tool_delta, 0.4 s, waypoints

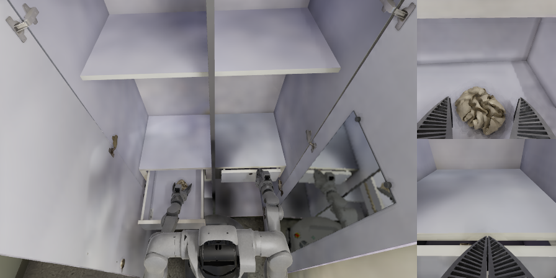R 309 1365 678, -1 51 86, 100 0 1, 0. L -227 1512 639, 5 60 80, 100 0 -6, 111. Camera 1375, -2 82 57, 100 3 0

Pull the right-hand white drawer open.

R478501517500502499500 L525499444501499500509
